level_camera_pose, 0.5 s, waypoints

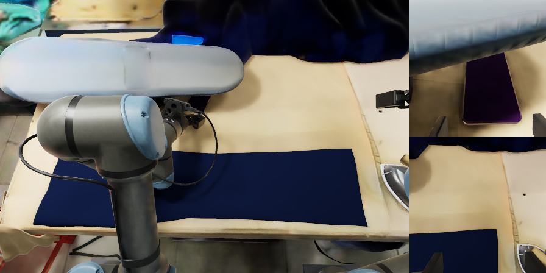R 395 547 350, 2 89 45, 100 -1 -3, 87. L -97 928 590, 30 58 76, 93 0 -36, 88. Camera 960, -4 89 46, 100 5 0
R599637338502589545600499497087 L476732397530558576593500464088

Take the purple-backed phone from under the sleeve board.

L479737404530558576593499464088
